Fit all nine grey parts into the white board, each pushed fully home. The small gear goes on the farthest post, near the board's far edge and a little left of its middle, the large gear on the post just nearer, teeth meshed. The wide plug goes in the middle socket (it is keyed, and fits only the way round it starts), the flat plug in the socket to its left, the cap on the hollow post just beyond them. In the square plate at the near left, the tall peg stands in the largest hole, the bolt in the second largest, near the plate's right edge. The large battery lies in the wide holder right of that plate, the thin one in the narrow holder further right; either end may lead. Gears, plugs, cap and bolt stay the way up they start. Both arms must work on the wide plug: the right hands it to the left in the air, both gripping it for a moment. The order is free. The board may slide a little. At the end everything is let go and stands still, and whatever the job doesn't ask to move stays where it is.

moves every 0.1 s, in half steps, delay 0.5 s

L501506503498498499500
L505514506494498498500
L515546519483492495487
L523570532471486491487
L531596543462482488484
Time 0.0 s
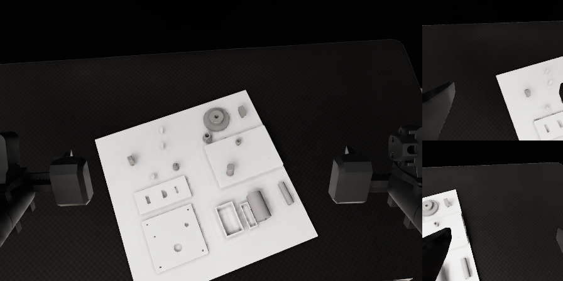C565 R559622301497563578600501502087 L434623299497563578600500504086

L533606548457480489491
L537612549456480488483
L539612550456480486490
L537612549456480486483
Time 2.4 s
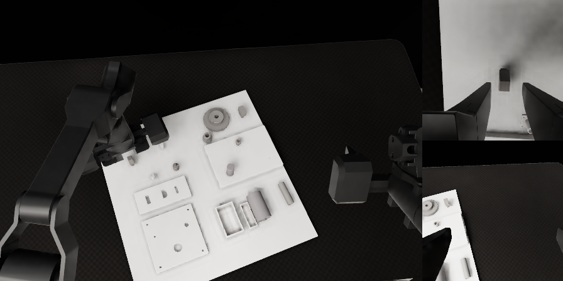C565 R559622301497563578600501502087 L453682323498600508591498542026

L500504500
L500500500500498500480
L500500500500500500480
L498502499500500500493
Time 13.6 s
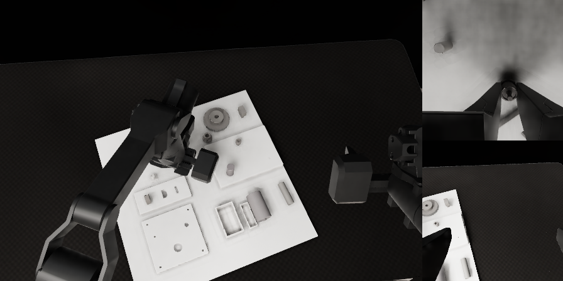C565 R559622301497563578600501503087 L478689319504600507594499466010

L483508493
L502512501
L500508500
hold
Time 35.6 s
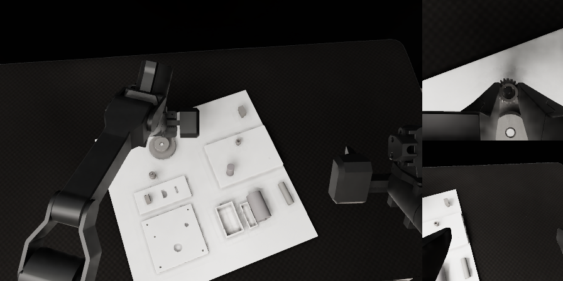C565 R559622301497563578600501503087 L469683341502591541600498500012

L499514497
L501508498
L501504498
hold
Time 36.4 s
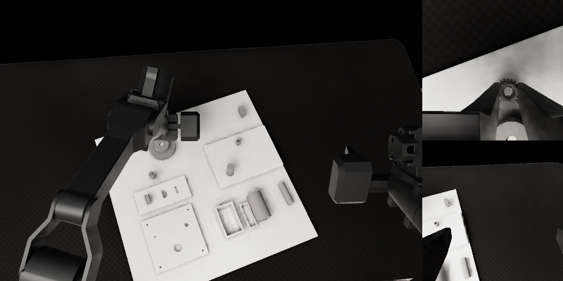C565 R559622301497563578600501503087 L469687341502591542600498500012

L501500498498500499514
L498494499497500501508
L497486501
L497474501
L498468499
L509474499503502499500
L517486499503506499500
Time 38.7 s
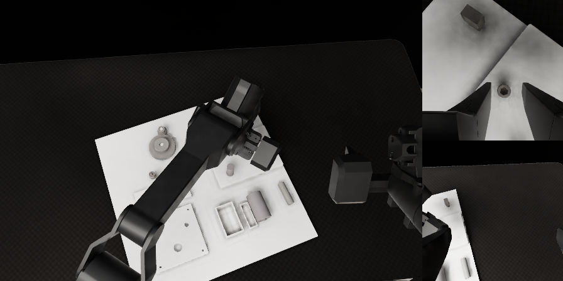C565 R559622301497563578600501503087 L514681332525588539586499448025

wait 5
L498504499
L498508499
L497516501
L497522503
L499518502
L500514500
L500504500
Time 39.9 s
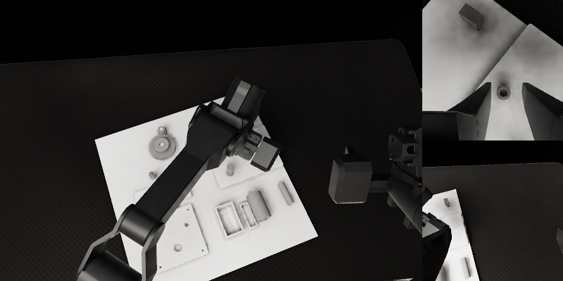C565 R559622301497563578600501503087 L514682332525588540586499448025

hold
L500498500500502500481
L500498500500502500481
L502500501500500500495
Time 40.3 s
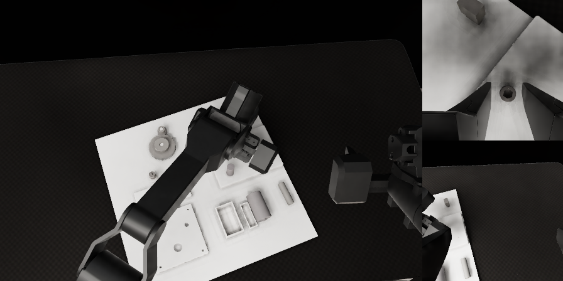C565 R559622301497563578600501503087 L514685333525588540586499448025

hold
hold
hold
hold
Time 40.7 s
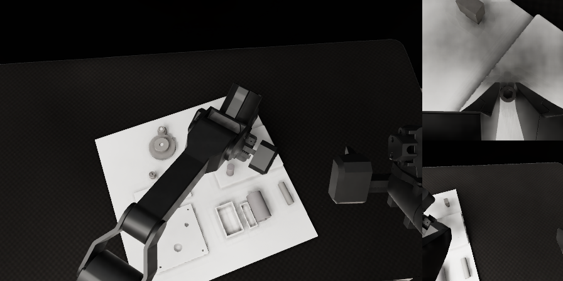C565 R559622301497563578600501503087 L514686333525588540585499448010

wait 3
L500488500
L498474499
L498452499
L499440497
L497460491
L492484485
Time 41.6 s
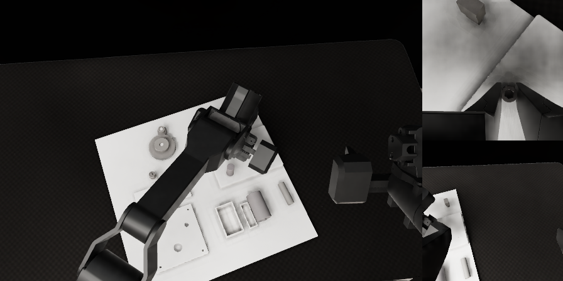C565 R559622301497563578600501503087 L514686333525588540585499448009

L474504456
L457506430
L443504407
L436506396
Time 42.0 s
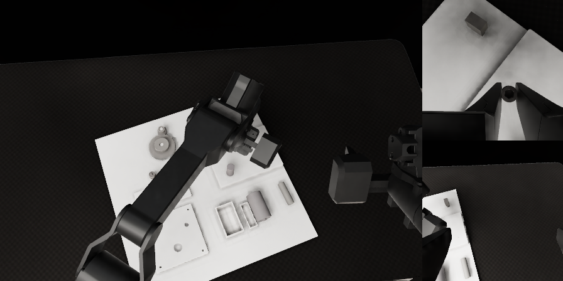C565 R559622301497563578600501503087 L514677333525588540585499448009

L434506389
L432506391498498499500
L435504394
L439504399
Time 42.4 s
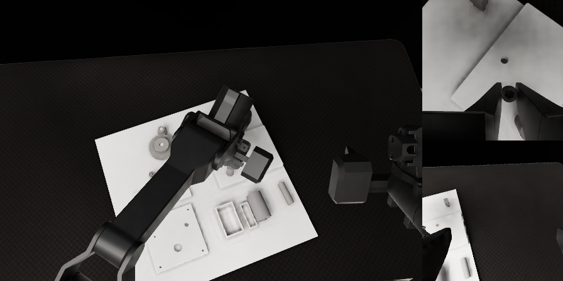C565 R559622301497563578600501503087 L507676322525588540585499448009

L456514426
L470524449
L487532475
L494536492
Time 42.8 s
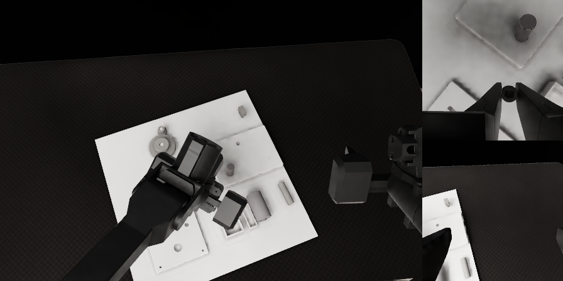C565 R559622301497563578600501503087 L494676301525588540586499448009

L500524500
L501512498
hold
hold
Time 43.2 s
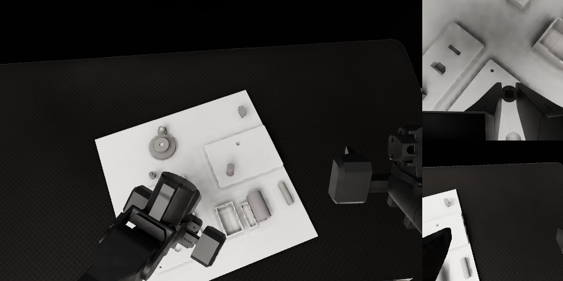C565 R559622301497563578600501503087 L486679287525588540586499449009

hold
hold
hold
hold
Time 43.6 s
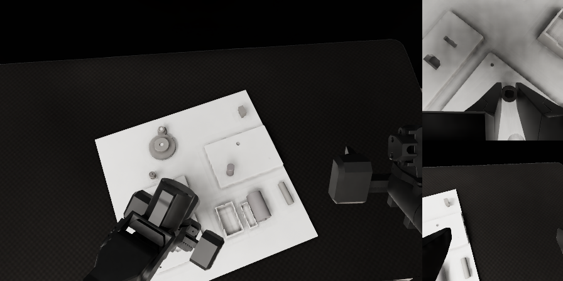C565 R559622301497563578600501503087 L485682287525588540586499449009

L498504499
L500504500
L501506498
L500504500
L500504500
L498502499
L497502495
L499502497
L503502499
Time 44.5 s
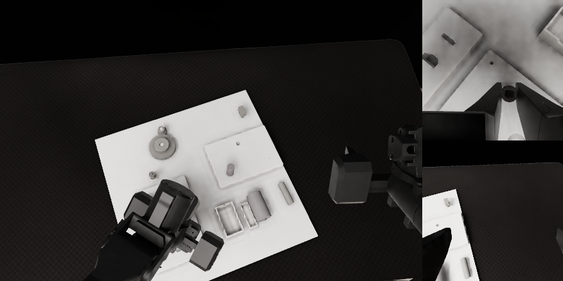C565 R559622301497563578600501503087 L485684287525588540586499449009

L504502501
L503502503
L499502502
L495504503
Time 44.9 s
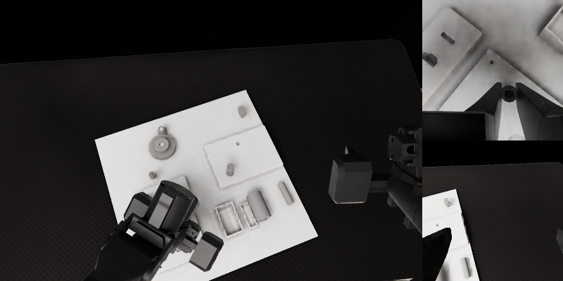C565 R559622301497563578600501503087 L485684287525588540586499449009

L496504499
L495504496
L497504495
L499504496
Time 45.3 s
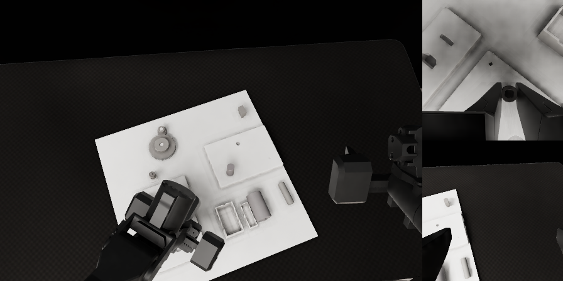C565 R559622301497563578600501503087 L486684287525588540586499449009

L499510497
L500512500
L499514497
L499516497
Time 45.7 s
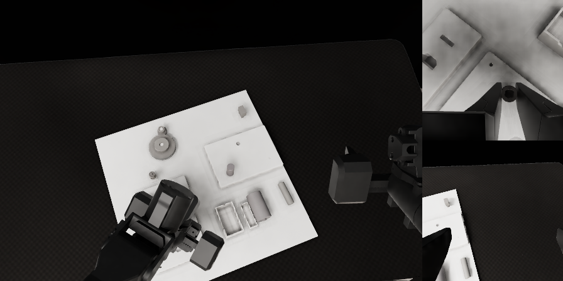C565 R559622301497563578600501503087 L486684287526588541586498449009

L497514497
L495514494
L496512492
L496512492
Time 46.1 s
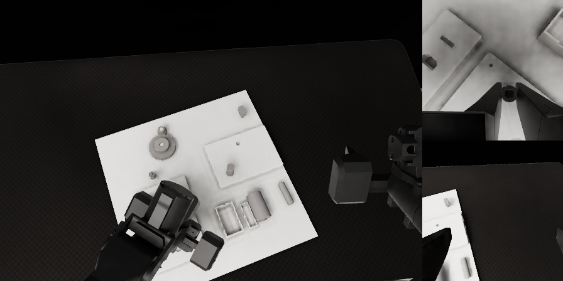C565 R559622301497563578600501503087 L486684287527587541586498449009

L496512492
L495514494494500505500
L496514492494500505500
L495512494
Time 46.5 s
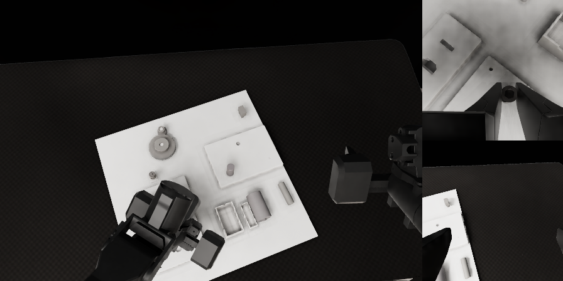C565 R559622301497563578600501503087 L486684288527586542586498449009

L495512494
L495512494
L495512494
L496512492
L496512492
L495512494
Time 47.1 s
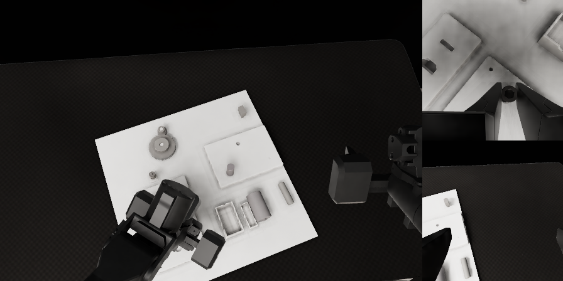C565 R559622301497563578600501503087 L486684288526587542586499449009

L495512494
L496510492
L496506492
L494498494
L495490496
L497492495
L499494497
L500494500
L500496500
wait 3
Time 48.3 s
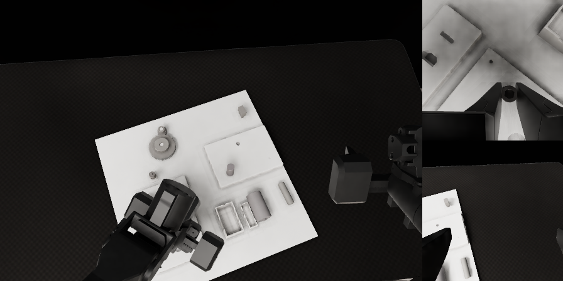C565 R559622301497563578600501503087 L485684287525589539586499449009

L500500500503500499500
hold
L499502502503500499500
L499502502
L499504502
hold
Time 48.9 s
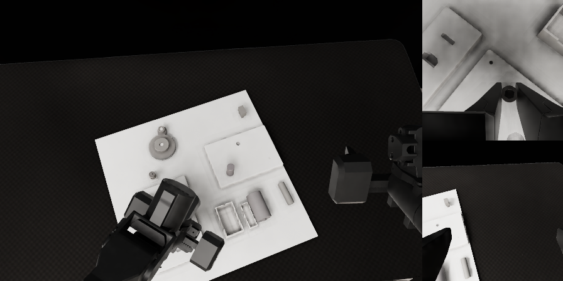C565 R559622301497563578600501503087 L485683287525589539586499449009

L499502497
L497502497
L500502500
L504502501
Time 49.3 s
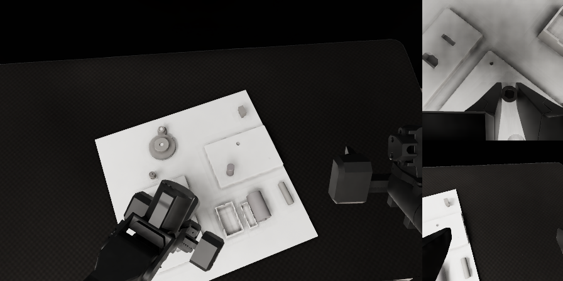C565 R559622301497563578600501503087 L485683287525588540586499449009

L503500503
L503502505
L499502504
hold
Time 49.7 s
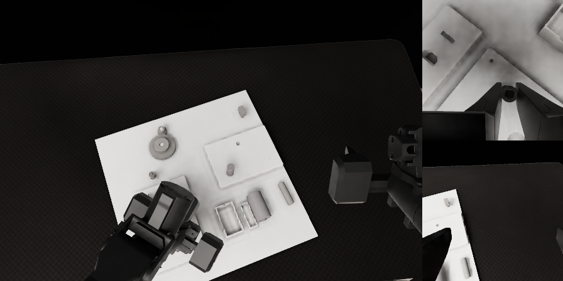C565 R559622301497563578600501503087 L485684286525588540586499449009

L497502501
L496502499
L499504497
L499504496
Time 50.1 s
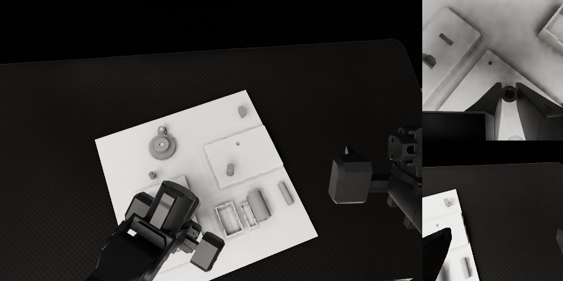C565 R559622301497563578600501503087 L486684287525588540586499449009

L501508498
L502510501
L500512500
L498512499
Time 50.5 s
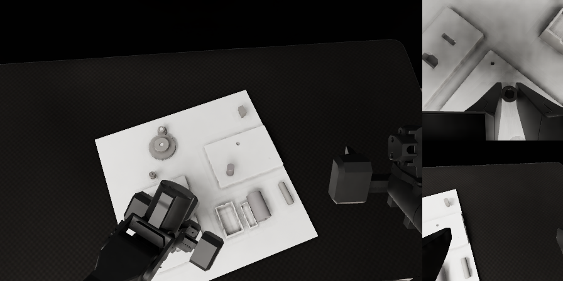C565 R559622301497563578600501503087 L485684287525588541586499449009

L500508500
L500504500
hold
hold
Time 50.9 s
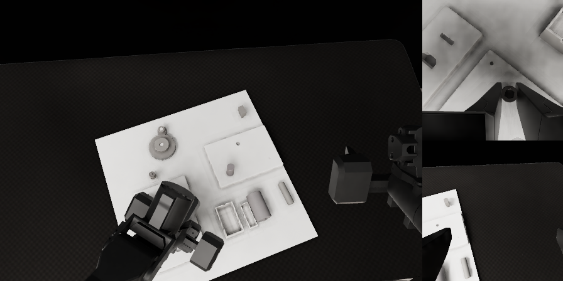C565 R559622301497563578600501503087 L485685287526588541586499449009

hold
hold
L500500500501500498514
L500498500501500498514
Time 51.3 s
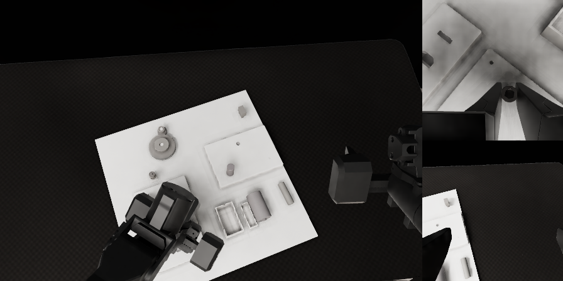C565 R559622301497563578600501503087 L485686287525588541586499449009

L500492500500500500508
L500482500
L500470500
L500464500
L506472508
L511486512497500501500
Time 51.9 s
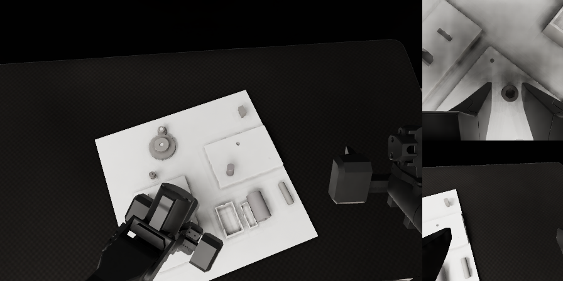C565 R559622301497563578600501503087 L485686287525588541586499449023

L532490537492502506500
L550488560485502508500
L566484584479502512507
L574482592477504514507
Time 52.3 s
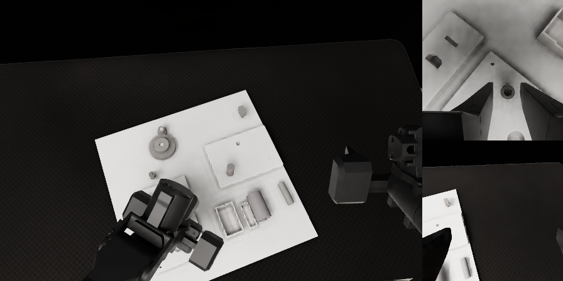C565 R559622301497563578600501503087 L485681287525588541586499449022

L574484586479504512507
L566486577480504510500
L541496550487502508500
L523506528492502504500
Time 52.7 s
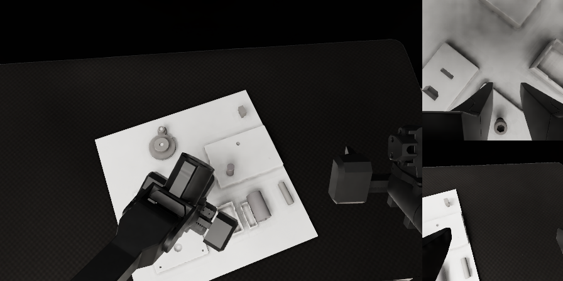C565 R559622301497563578600501503087 L493679296522592533585499448024

L509508511
L503510503
L502504501
hold
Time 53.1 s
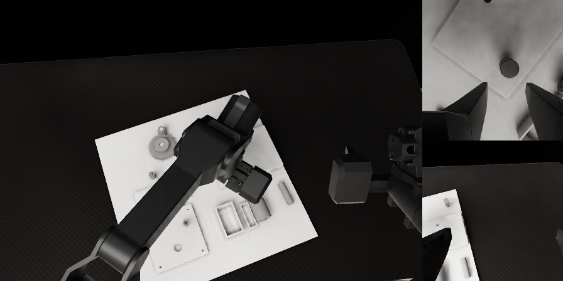C565 R559622301497563578600501503087 L506677312514597519584499446031

hold
hold
hold
hold
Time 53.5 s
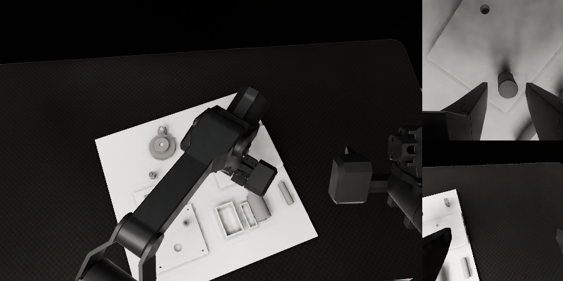C565 R559622301497563578600501503087 L508679314512598516584499446031

L502502501
L500506500
L499518502502500501495
L499526502500500500495
L500528500
L500528500
L499522502
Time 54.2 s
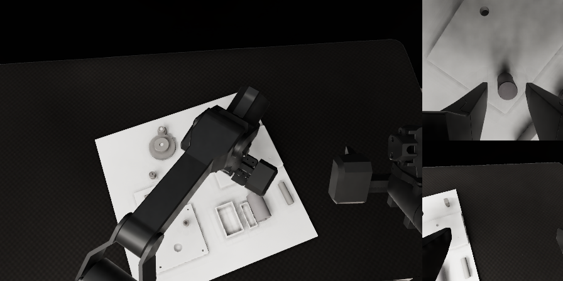C565 R559622301497563578600501503087 L508679314512598517584499446031

L499512502
L500504500
hold
L500500500500500500481
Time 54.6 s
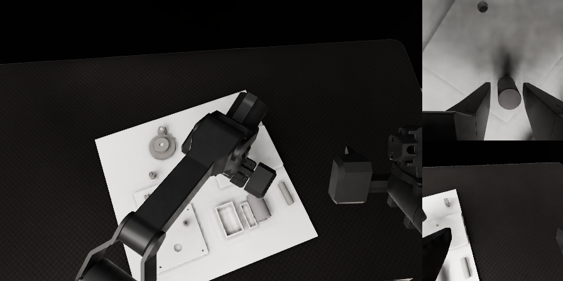C565 R559622301497563578600501503087 L508684315513598517584499446027

L500500500500500500481
L500500500500500500494
hold
hold
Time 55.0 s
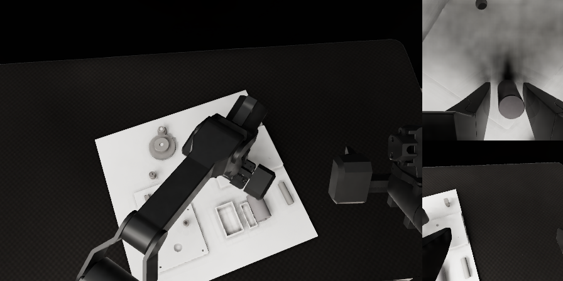C565 R559622301497563578600501503087 L509686315513598517584499446027

hold
L500500500500500500504
hold
hold
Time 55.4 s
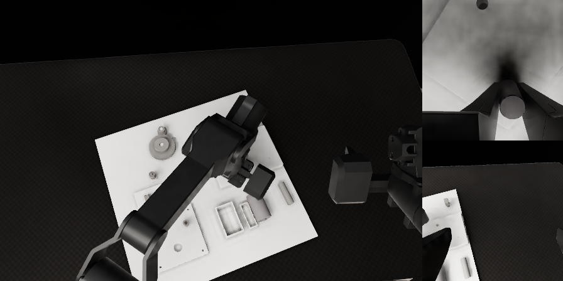C565 R559622301497563578600501503087 L508686315513598517584499446013

hold
L500488500
L498478499
L499462497
L499450497
L496464492
L492486487
L471502459
L455504436
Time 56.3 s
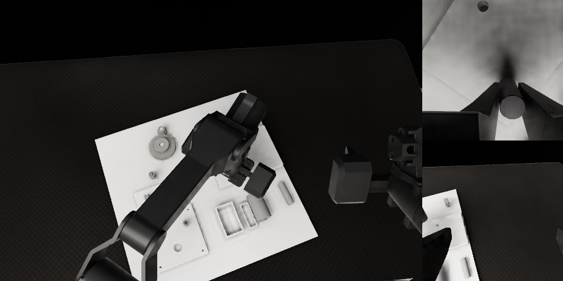C565 R559622301497563578600501503087 L508683315512598517584499446013

L440504412
L430504401499500502500
L426506395
L428506396
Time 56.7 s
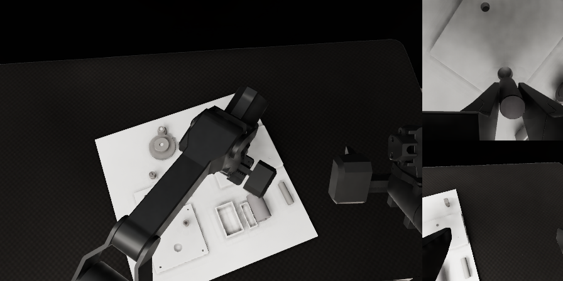C565 R559622301497563578600501503087 L507678312512598517584499446013

L435506406
L445508420500498500500
L465516451
L482528476
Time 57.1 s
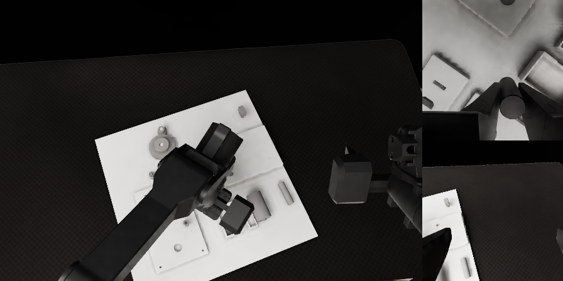C565 R559622301497563578600501503087 L495678294512598516584499445013

L494526492
L499520497
L499510502
L500506500
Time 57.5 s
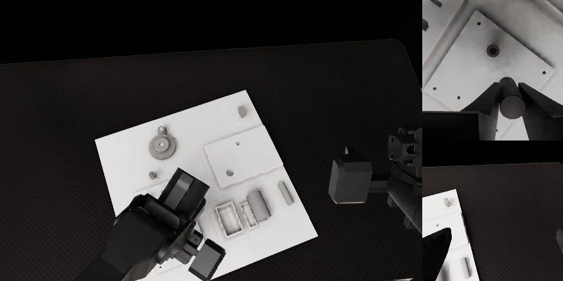C565 R559622301497563578600501503087 L483679277512598517584499446013

hold
hold
hold
hold
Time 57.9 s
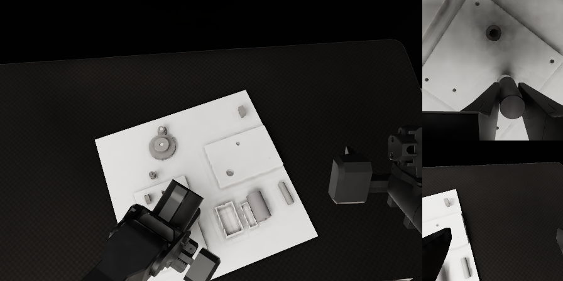C565 R559622301497563578600501503087 L481683275512598517584499446013

hold
L498502499499498502500
L498504499
L499504502
L498506499
L498504499
hold
L498500499
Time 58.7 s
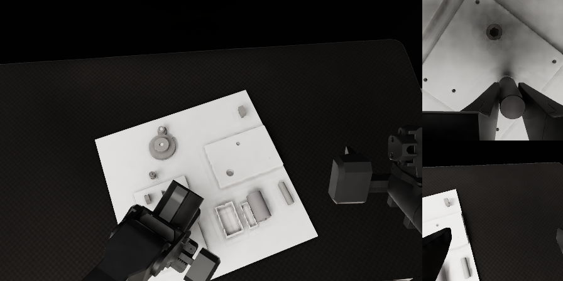C565 R559622301497563578600501503087 L481683275512598517584499446013

L500502500
L502502501
hold
L501502503
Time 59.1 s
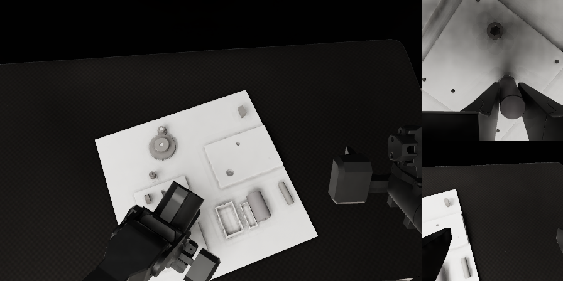C565 R559622301497563578600501503087 L481684275512598517584499446013

hold
L499502504
hold
L498502499
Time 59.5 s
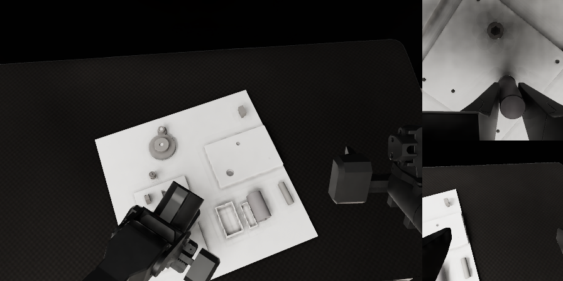C565 R559622301497563578600501503087 L481684275511598517584499446013

L499502497
L499502496
L500504500
L501508503
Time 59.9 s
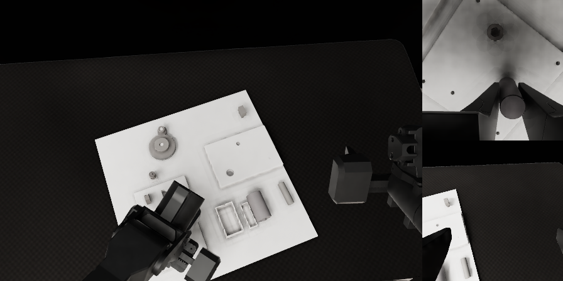C565 R559622301497563578600501503087 L481685275511598517585499447013

L502510501
L500508500
hold
hold
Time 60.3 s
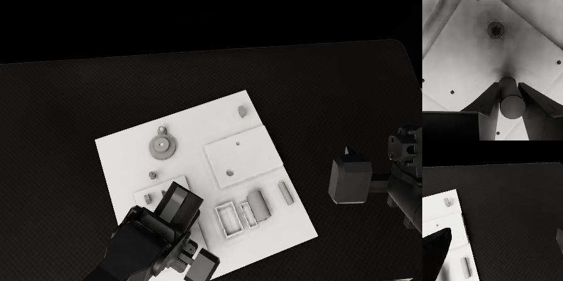C565 R559622301497563578600501503087 L481685275512598517585499447013

hold
hold
hold
hold
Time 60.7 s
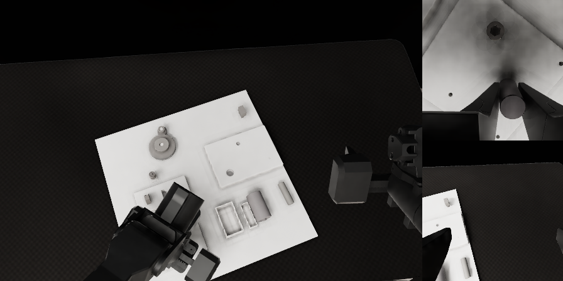C565 R559622301497563578600501503087 L481686275512598517585499447013

R496506499498500499500 L500500500502500501514
R492514500494498498500 L500500500502500501513
R471544497480494496492 L498488499499500502508
R458568495468490494492 L500474500
R442592492459486491493 L502450501
R435602492455484490495 L502432501
R430608491453484489489 L496450505501496498500
R432608489453484489500 L491476508500492500500
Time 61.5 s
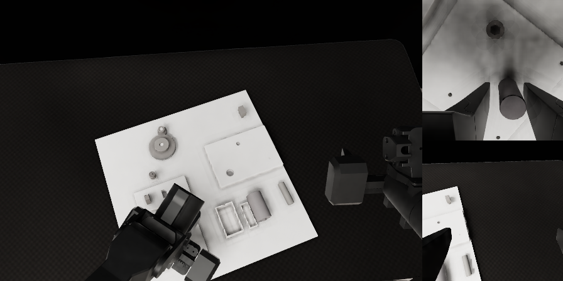C565 R557624300496566575600500504083 L481686275511598517584500446026

R432608491452484491490 L474494530496476499500
R430606491452484491500 L458498548492460500500
R432602491454484492489 L442500566490446499500
R436598490455484490500 L437500573488440498500
